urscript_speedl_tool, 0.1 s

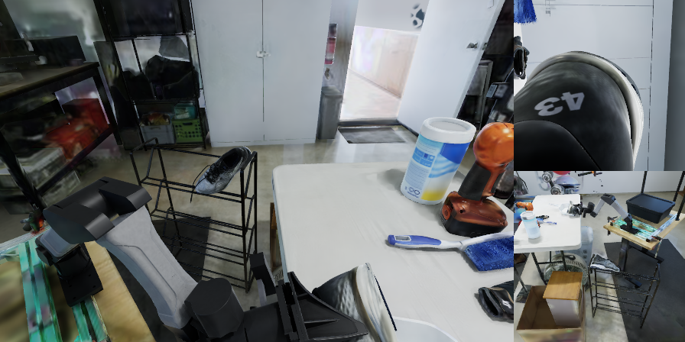R 125 366 161, 96 -25 13, -24 -97 -4, 36. Camera 448, -1 53 85, 100 2 0

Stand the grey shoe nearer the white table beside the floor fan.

speedl(in_tool([-0.007, -0.009, 0.027, 0.08, -0.02, 0.04]), a=5)
rq_move(140)
